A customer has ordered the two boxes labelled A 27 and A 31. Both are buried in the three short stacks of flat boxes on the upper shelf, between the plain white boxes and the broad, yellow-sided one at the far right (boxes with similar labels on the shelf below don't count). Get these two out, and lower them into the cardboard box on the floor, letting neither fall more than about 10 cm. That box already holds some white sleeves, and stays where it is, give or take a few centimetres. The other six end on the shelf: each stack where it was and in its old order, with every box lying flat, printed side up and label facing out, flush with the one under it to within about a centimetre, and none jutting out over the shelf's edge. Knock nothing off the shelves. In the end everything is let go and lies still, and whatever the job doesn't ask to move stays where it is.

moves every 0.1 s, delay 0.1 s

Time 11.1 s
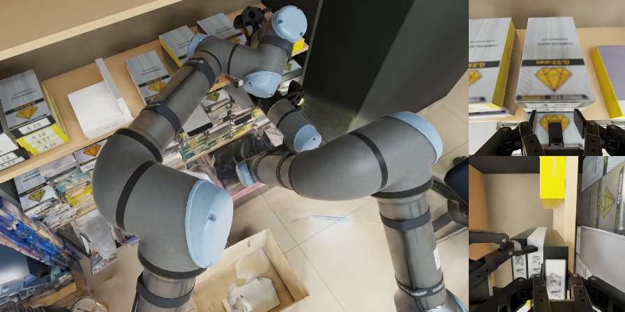C558 R508682439445500584500600500030 L507675441469580552586500551060

R500499499500500500470
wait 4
R501496499498501499490
R501495499495501497490
R504495493496501497490
R508497488496501498490
R517499472
R526500458
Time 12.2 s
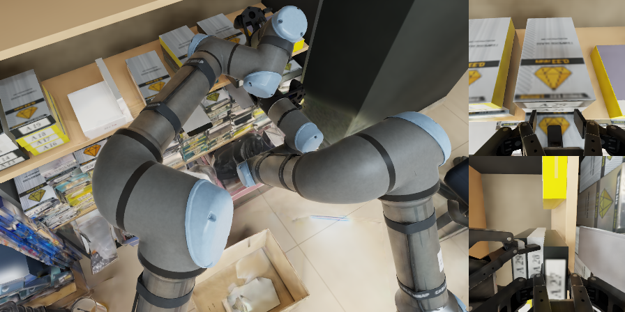C558 R509681436446504584502600496030 L507675441469580552586500551060

R535500442
R542500430
R547499422
R549500418
R550499423500498499490 L503499495
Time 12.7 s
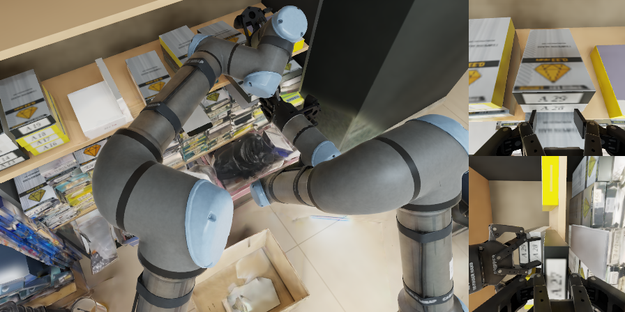C558 R521681417446505584503600496029 L507675441469580552586500551060

R550499429500496498490 L506499489
R555497445499490493490 L513497476
R559495459497484489490 L519496464
R560495474496479485490 L508496458502502501500
R559496484495475483490 L496496456503504501500
